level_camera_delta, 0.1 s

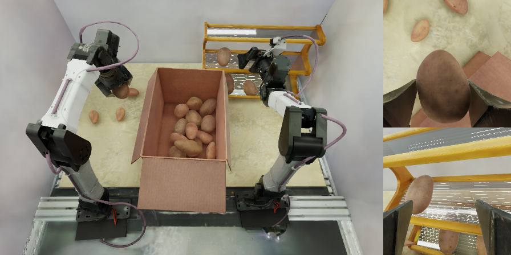R 249 615 680, -23 1 97, 93 30 22, 88. L -271 621 513, -20 87 44, 74 -16 65, 65. Camera 859, 1 88 48, 100 -1 0

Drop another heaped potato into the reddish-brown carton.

R464526525503499499500 L549410494528511505459
